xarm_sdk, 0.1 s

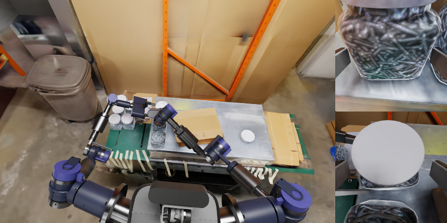R 598 109 290, 67 3 -74, 6 -100 1, 90. L 629 163 221, 7 -94 -34, -100 -8 0, 90. Camera -89 31 1360, 53 3 -85, 9 -100 2
right.set_servo_cartesian([598.2, 108.9, 289.8, 179.2, -42.4, 3.7])
right.set_gripper_position(850)
left.set_servo_cartesian([629.0, 162.9, 220.8, -179.8, -69.9, -85.7])
left.set_gripper_position(850)

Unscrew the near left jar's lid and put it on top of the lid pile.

right.set_servo_cartesian([600.1, 109.4, 287.5, 179.7, -41.8, 3.7])
left.set_servo_cartesian([629.2, 162.8, 220.3, -179.7, -69.8, -85.8])
left.set_gripper_position(482)
